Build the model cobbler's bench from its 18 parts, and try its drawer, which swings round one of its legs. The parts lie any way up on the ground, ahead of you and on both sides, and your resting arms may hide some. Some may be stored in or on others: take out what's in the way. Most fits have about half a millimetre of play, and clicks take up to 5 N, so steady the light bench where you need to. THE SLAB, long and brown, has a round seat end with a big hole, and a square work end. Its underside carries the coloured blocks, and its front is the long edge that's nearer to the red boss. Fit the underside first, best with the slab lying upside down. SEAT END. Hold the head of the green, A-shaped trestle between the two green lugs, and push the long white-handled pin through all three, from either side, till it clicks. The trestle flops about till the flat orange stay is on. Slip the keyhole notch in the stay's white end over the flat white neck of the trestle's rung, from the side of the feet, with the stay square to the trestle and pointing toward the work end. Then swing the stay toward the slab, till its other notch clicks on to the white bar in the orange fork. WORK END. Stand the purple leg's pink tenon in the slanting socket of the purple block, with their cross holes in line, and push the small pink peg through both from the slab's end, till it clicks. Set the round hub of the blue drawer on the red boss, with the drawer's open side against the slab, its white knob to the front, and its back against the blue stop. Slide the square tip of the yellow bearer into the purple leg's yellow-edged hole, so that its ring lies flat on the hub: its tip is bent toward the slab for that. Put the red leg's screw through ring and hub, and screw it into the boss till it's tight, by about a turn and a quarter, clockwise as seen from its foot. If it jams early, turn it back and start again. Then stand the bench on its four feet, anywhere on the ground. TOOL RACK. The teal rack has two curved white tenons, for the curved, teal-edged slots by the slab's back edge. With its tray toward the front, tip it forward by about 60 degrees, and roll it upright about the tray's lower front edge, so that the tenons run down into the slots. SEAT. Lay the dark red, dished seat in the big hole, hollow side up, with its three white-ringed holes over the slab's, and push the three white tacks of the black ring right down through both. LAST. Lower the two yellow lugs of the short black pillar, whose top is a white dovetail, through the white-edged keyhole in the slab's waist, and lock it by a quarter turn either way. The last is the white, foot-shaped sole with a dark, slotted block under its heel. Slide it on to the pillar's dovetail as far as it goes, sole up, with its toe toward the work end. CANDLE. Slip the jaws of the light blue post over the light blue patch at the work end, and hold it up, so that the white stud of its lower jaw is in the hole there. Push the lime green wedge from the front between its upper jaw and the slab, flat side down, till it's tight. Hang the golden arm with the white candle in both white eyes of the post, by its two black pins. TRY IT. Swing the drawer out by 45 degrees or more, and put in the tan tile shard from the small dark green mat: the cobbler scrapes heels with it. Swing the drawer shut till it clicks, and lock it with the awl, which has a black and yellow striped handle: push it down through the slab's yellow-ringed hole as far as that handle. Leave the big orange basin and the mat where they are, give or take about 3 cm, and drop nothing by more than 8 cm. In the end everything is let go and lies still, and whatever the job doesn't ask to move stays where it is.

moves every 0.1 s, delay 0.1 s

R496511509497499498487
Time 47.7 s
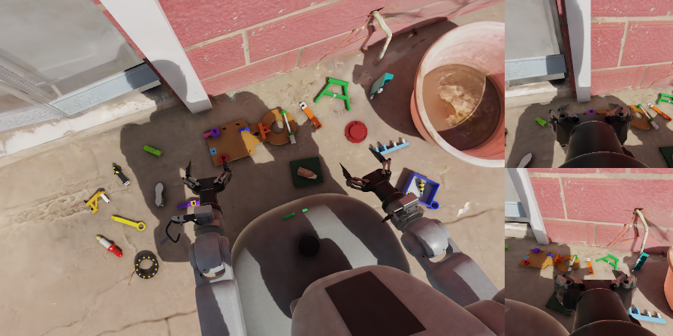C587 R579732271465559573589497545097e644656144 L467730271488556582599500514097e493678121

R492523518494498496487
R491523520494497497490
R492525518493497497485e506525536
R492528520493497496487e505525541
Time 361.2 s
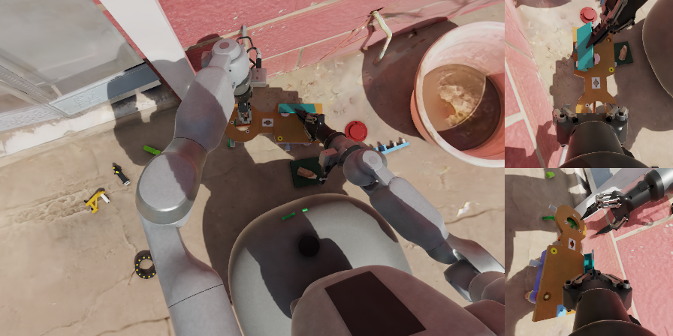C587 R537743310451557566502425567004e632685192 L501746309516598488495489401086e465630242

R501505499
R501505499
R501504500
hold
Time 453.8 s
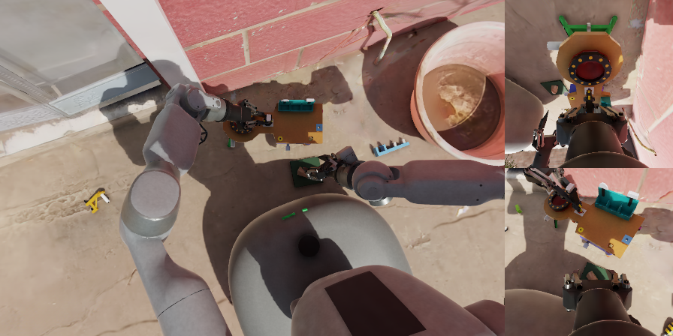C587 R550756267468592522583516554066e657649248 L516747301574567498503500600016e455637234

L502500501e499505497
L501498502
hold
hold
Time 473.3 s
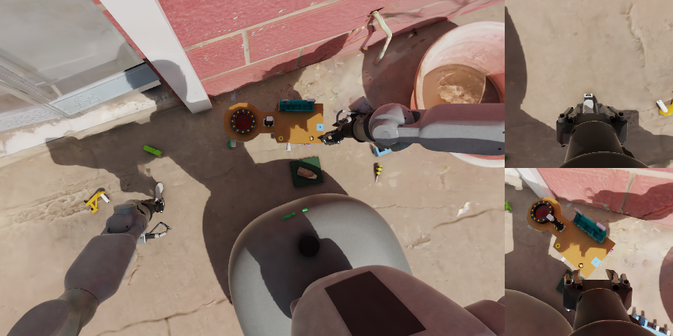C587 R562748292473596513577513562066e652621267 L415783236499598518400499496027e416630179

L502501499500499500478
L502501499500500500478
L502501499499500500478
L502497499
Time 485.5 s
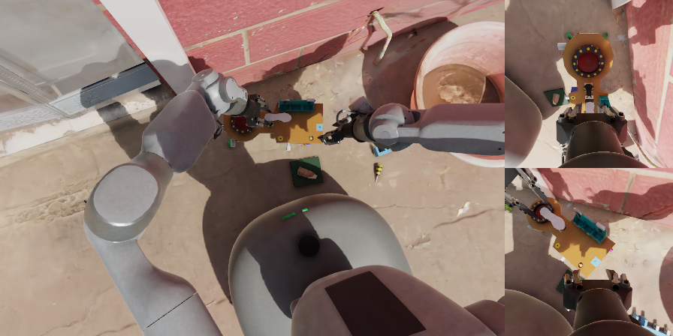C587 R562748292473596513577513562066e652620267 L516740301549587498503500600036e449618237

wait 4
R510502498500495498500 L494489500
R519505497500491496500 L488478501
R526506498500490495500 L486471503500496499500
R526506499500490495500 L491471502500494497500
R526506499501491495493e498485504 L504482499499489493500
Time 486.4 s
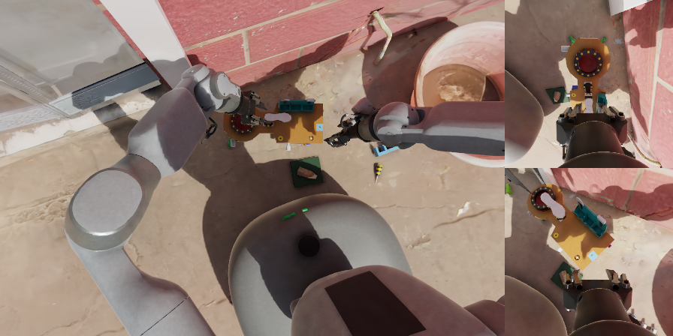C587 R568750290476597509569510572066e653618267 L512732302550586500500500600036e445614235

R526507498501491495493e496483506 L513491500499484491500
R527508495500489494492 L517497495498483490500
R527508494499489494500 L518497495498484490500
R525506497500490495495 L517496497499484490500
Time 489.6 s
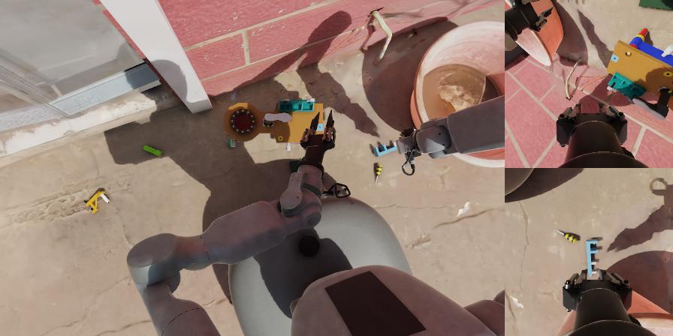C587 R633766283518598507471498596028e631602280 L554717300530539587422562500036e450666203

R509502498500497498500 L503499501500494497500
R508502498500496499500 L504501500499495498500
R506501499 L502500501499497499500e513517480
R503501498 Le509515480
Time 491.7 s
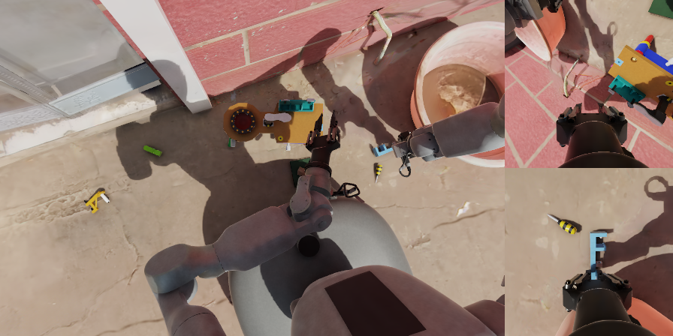C587 R640785284519598509466498594011e628621280 L556717300525539589425565493036e456674196

R500500499500500500490
R500500500500500500490
R500495499
R500491499
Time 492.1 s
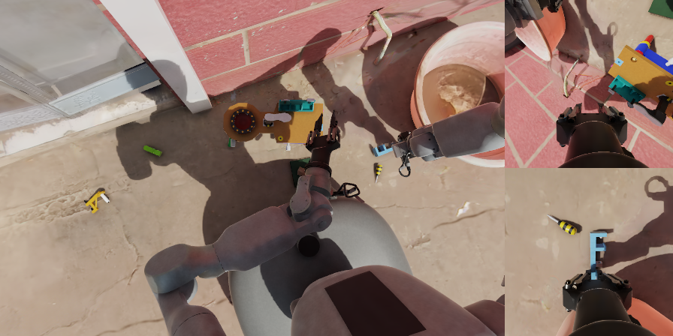C587 R640785284519598509466498594011e629619280 L556717300525539589425565493036e456674196

R500480500
R501472498
R501468497
R502469495
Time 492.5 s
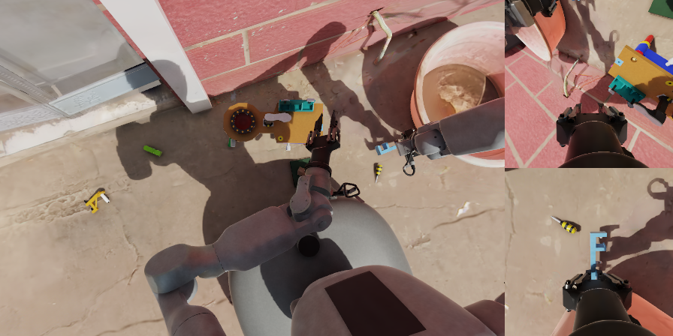C587 R640776285519598509466498594011e631613280 L556717300525539589425565493036e456674196

R502482495e512482496
R502494496e508495497
R500499497
hold
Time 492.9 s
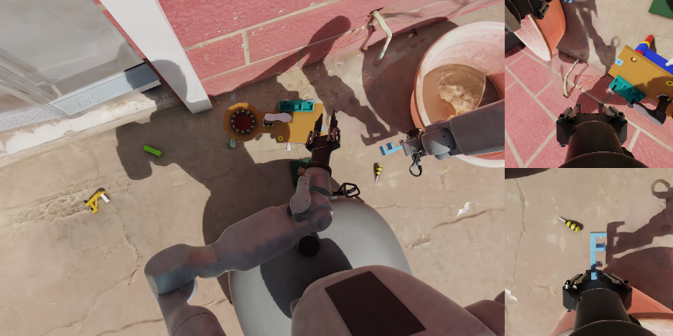C587 R640770284519598509466498594011e634606279 L556717300525539589425565493036e456674196

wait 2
R488495505496506503490 L503495498499499497500
R478489511492511507490 L506490496497499494500
R470484522494511508490 L508489495497499492500e505509486
R471483520494511507490 L507491496497499493500e507511482
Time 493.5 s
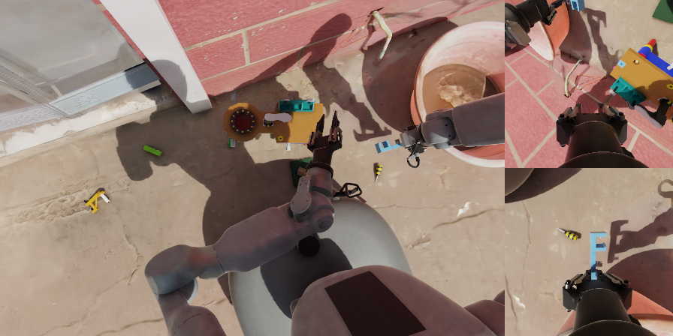C587 R634767285514599499476505597011e634603279 L557715299526539588428569491036e457675195

R477488512495508505490 L505497496497499495500
R477488514496507504490 L505496498498499495500
R473485510495508505490 L505499496498499495500
R469483515496507506490e504494498 L506499496498499495500e508508486
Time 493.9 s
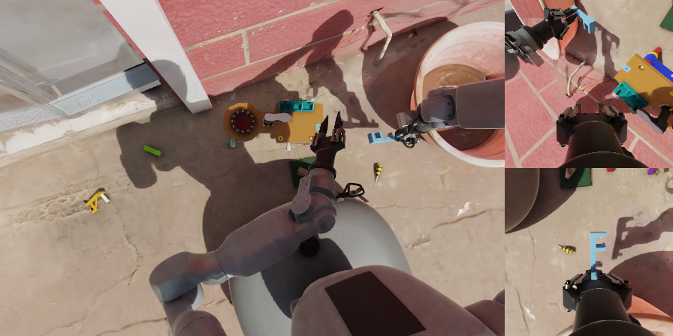C587 R623761289504599487489513599011e635599279 L560714298528541587434574487036e459678189

R469483513496507505490e504495498 L506500496498499495500e509509483
R469482511496508505490 L505502496497499494500
R468482511496507505490 L505503497497500495500
R470482511496507504490 L505504497498500495500
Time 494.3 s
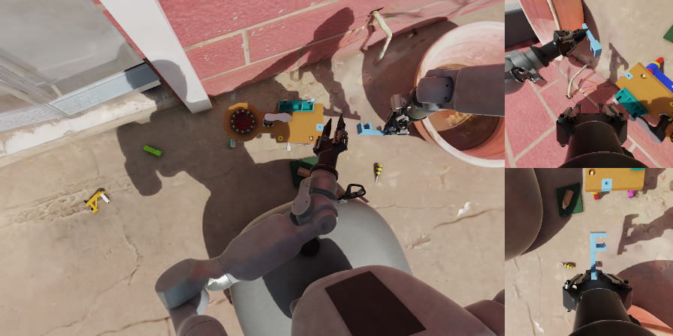C587 R612755291497598481498519598011e635597278 L562715297530542586439577484036e462680185

R469481510496506504490 L505507496498499495500e509507487
R468481511497505504490 L504510496497499495500e510508485
R468482510497505503490 L505511497497499495500
R468482509496506503490e499499500 L503511498497498495500
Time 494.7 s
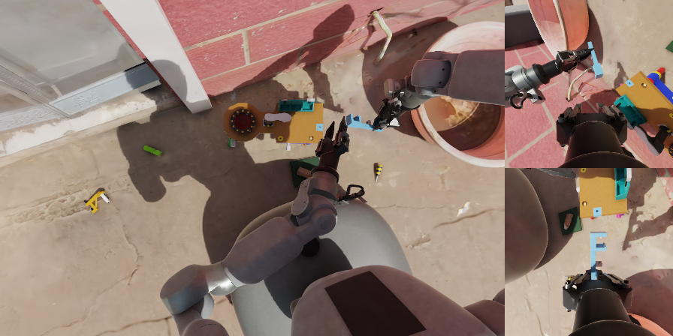C587 R599747294489596475505525597011e634595279 L564717295533542585445581481036e464682181

R470482509497505504490e501500500 L504512497498499496500
R480489507499503503490 L502508498499499497500
R486492504499502501490 L501508499498499498500
R486491504498503501490 L502507499498500498500
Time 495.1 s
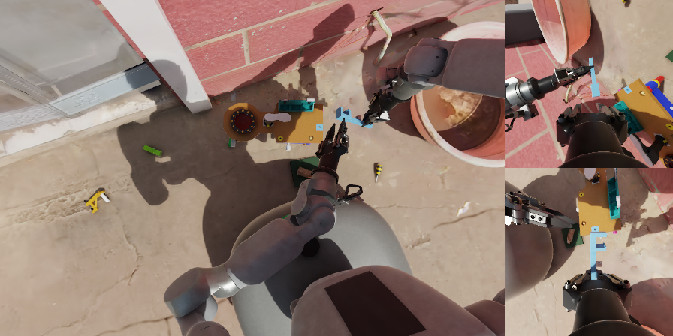C587 R590742296484595472510530595011e633595279 L565721294534543584449583478036e466683179

R484490505499502502490 L502507499499500498500e507504490
R488492505499502501490 L501507498499499498500e508504489
R490494503 L501506498
R492496504500501501490 L500503500
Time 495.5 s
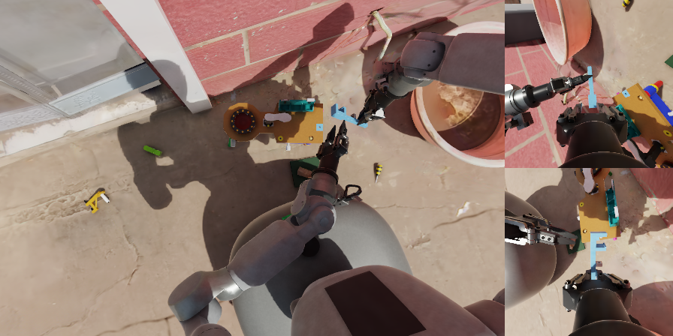C587 R585738297481594470513533594011e632594279 L566724293535543583451584477036e468685176

R492496504 L500503500499500498500
R493496503500501501490 L501504499
R493495503499501501490 L500504499
R494496503 L500504499
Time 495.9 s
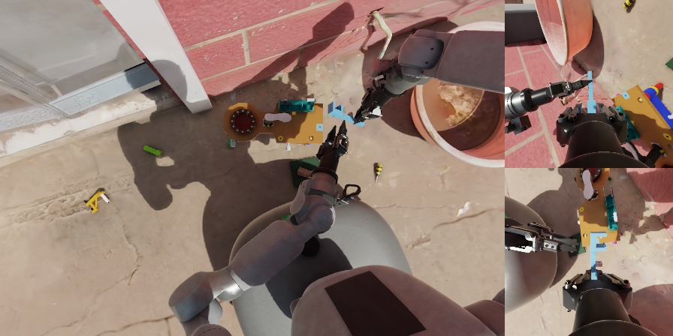C587 R582737297480593470513533593011e631594280 L566725293535543583453585476036e468685176

R496498504 L501502499e504502496
R498499502 Le504502496
hold
hold
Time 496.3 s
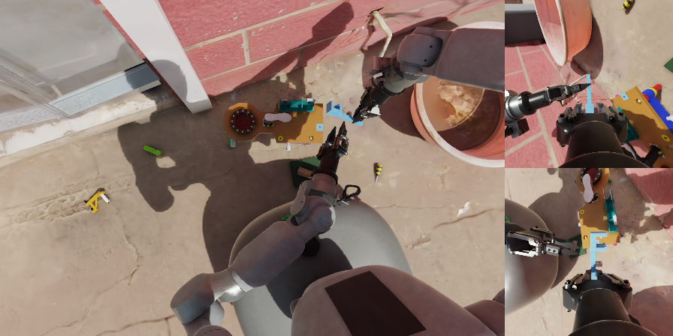C587 R581736298479593469514534593011e631594280 L567726293535543583453585476036e470685175

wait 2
L503504508500500499500
L506508515
L504509517500499499500
L502507511
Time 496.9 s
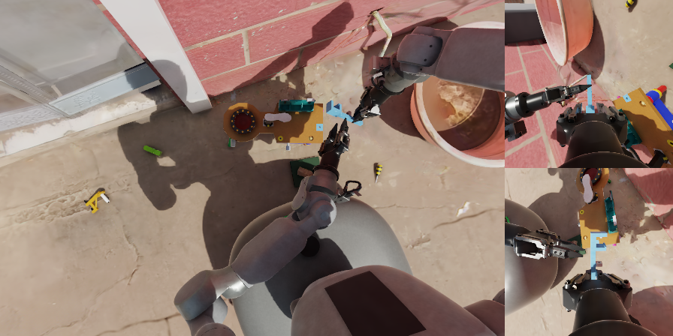C587 R580736298479593469514534593011e631593280 L568727297536542583454586476036e472686177

L502506508
L502504508
L502504509
L502504508
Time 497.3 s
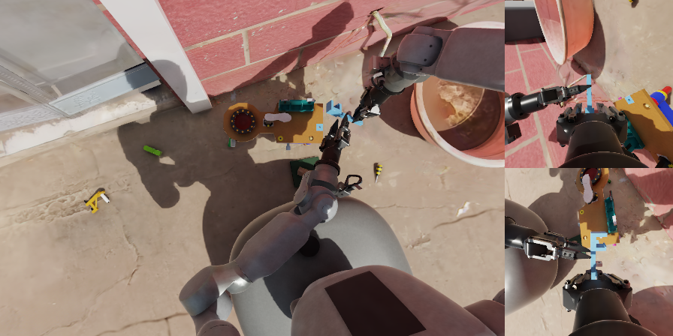C587 R580736298479593469514534593011e631593280 L570729300536542583454586476036e474686179

L501503506
L501502505e499498509
L502502506e499498510
L502502504
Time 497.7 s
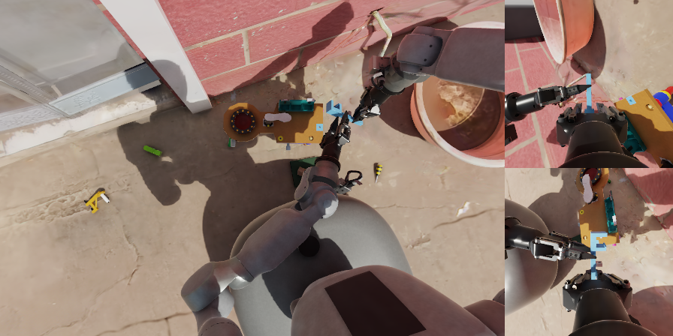C587 R580736298479593469514534593011e631593280 L570730302535542583455586476036e475686181

L502502501499500500464
L501501500499500500464
L501499500500500500476
L501500500500500500489
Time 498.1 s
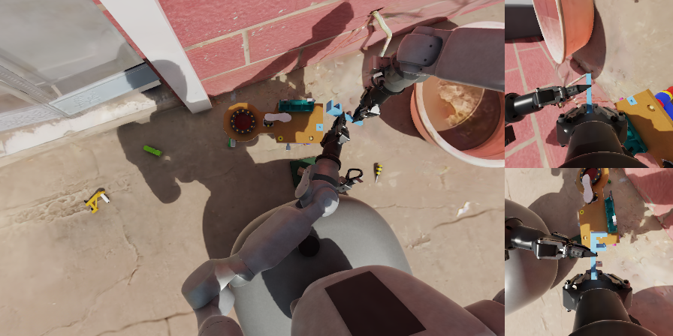C587 R580736298479593469514534593011e631593280 L571731303535543583454585475012e476686183

L501500500500500500489
L501500500500500500489
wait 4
R500500500500501500514
R500500500500501500514
R500500500500500500511
hold
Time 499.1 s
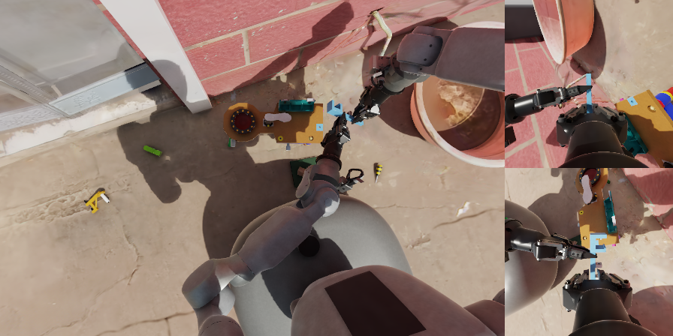C587 R580736298479593470514534593022e631593280 L571731303535543583454585475012e476686183

hold
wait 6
R503486504
R506472509
R507470512
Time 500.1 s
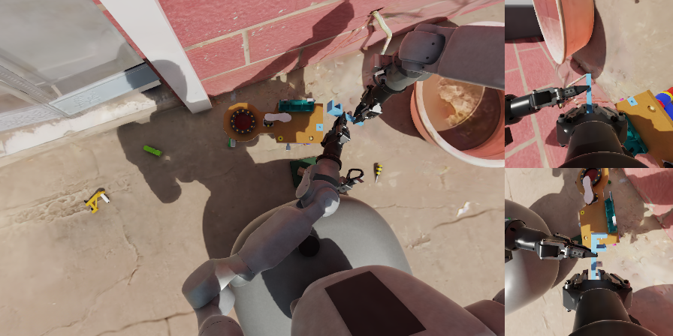C587 R581732299479593469514534593023e632592279 L571731303535543583454586475012e475686183

R494482504499504503500 L485497504502499497490
R481490498498508505500 L471494508503499495490
R474491497498509506500 L462495510503498495490
R483495497499505504500 L479495506503498496490
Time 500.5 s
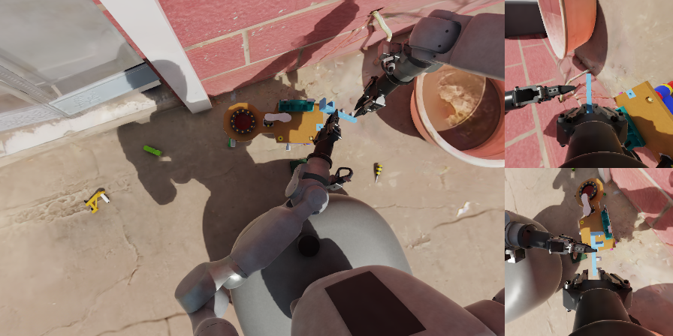C587 R577725301473591470519536591023e635588277 L563729306536539585459588477012e471685181

R483495497499505503500 L480496505503498496490
R478493497498508505500e499497500 L474496506503498494490e482494496
R473490497498508506500e499497500 L462496510503497494490e478492496
R485495498499504503500 L477496507502499497490
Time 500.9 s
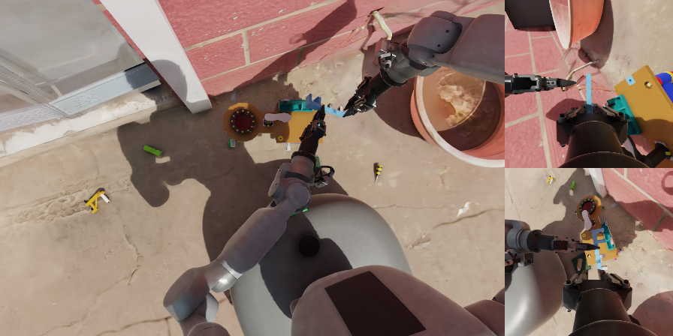C587 R569722301464589472526539588023e636588277 L553727309536532587466592480012e465683178

R483494497499505504500 L479496505503499497490
R477492499499508505500 L472493507504498494490
R474491497498508506500e500499500 L461496508503497494490
R483495497498505504500e495496501 L476499504502498497490
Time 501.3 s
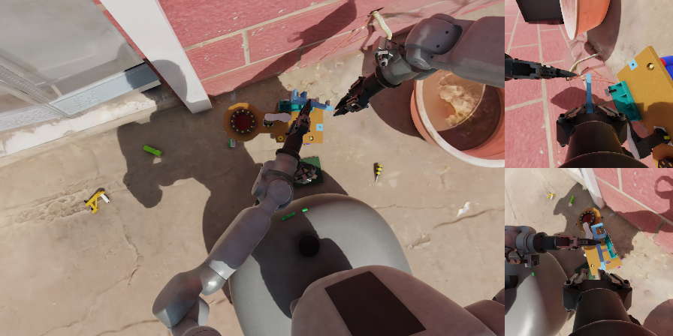C587 R561719301455586474532542585023e637588276 L542724312537525590473595484012e460681176

R485496497499505503500 L478497504503498496490
R478493497499507504500 L473495504504498493490
R473490496498508506500 L461497507504497493490
R483494497498505504500 L475499504502498496490
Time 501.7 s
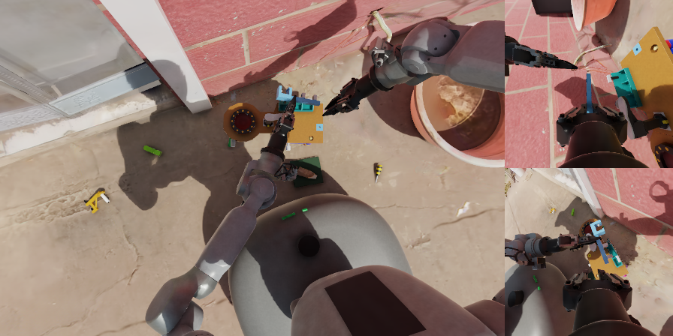C587 R552716300448582477537545581023e637587276 L531722314536517592482598489012e457680173

R484495497498505504505 L477499503502497496490e492496499
R477492499498507505505e499500500 L472494503504497493490e491495498
R473490497498508506500e499500500 L463496505505497493490
R484495497499505503500 L476498504503498496490
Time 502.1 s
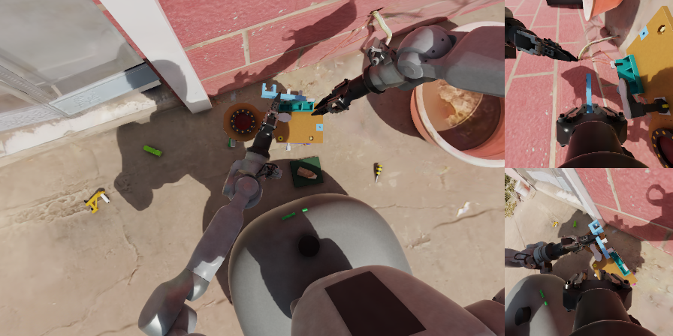C587 R543712300439577482542551575027e638588276 L518718317533508594492600495012e454678171

R483494496499505504500 L476499501502498495490
R476492498499508505500 L472494500504497491490
R472490496498508506500 L461496502505496492490
R471489495498508507500 L463496500506496491490
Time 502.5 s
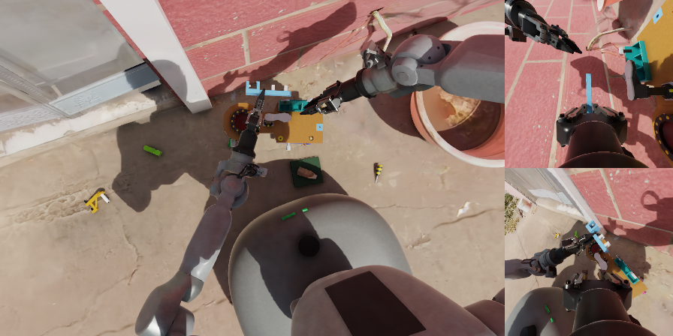C587 R536710300434574486546554571028e638589276 L509716317531500595501600500012e453678170

R471490496498509507500 L462495499506495490490
R474491495497508506500 L466497498505496491490
R471489495497509506500 L467495496506496490490e498499500
R468488497498510507500 L466494494507495488490e500500501
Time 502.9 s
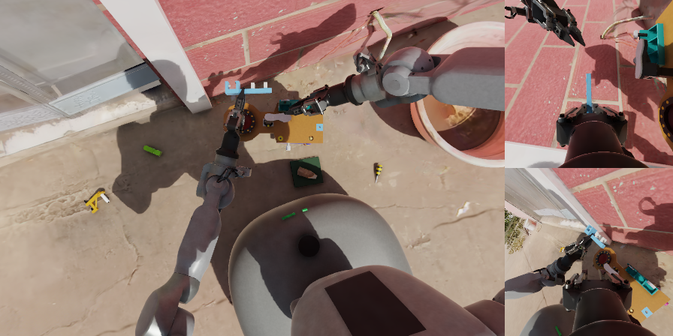C587 R525706299426567493549560563028e639592276 L494713317525487596515598509012e453678169

R474491494498507506500e503514500 L475497495505497491490
R473491494498508506505e503517501 L477497493505497491490
R467487497498511508505 L474492489507495488490
R473489495498507506500 L480498490505496491490
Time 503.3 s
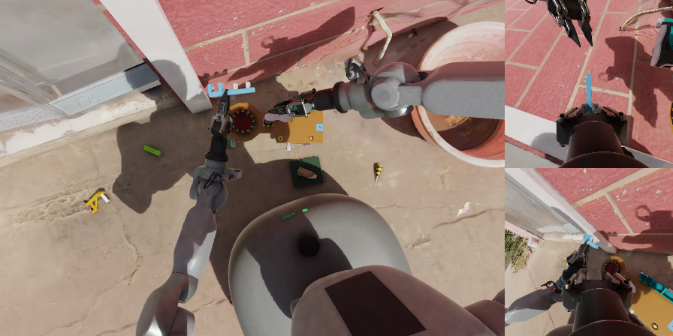C587 R512701299419559505552567553031e639597277 L482708314515473595531592521012e454679168

R475491494498506505500 L484498489505497492490
R473490497498508506500 L484495487506496490490
R473491493498507506500e494516503 L485497487505496490490
R484495494498504503500e498512501 L493500492502498495490
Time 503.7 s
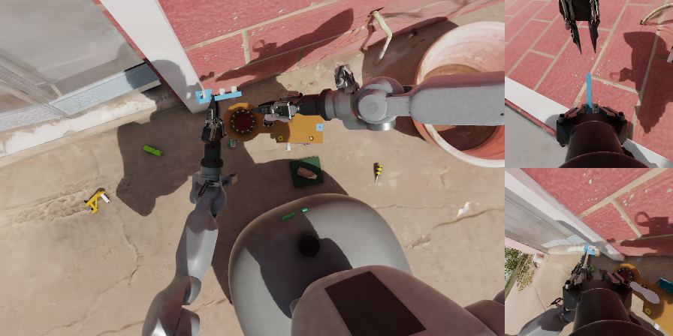C587 R502698299416553512552572546032e637601278 L475706309507464593542586530012e456680167

R487495496498503503500 L494499493502498496490
R486494499499504503500 L495498492503498495490
R486496496499504503500 L496499492503499495490
R488496495499503502500 L496500493502499496490
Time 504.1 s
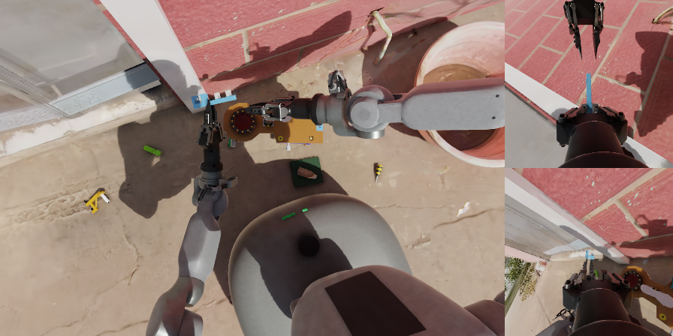C587 R497695299415550517552575542032e635605279 L473705307503460592546582534012e458681166

R490498496499502502500 L496500494501498497490
R491497497 L498500494501499497490
R492498497499502502500 L499498495502499497490
R492497499499503502500 L498498495502499497490
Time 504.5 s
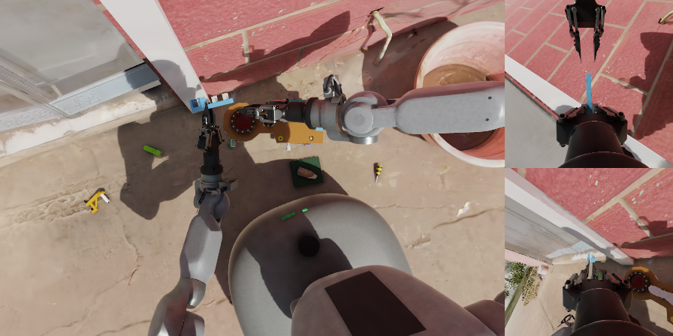C587 R495694298414548518551576540032e634606279 L472705305500459591548580536012e459681165

R492499496 L498500496502499497490
R495499497 L498501497
R497500498e501505500
Re502505499
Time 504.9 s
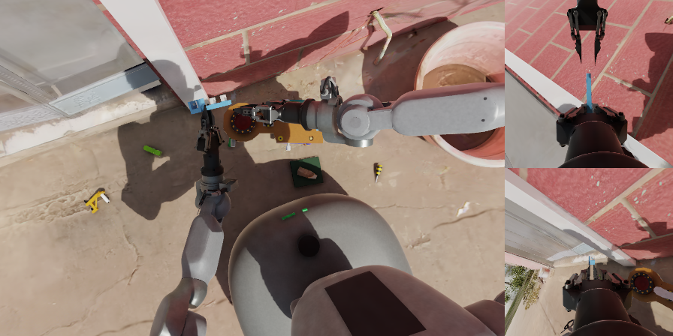C587 R492694298414547520551577539032e632607280 L471704304498457590550578539012e460682165

hold
hold
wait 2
R488508503
R476513506500501500500
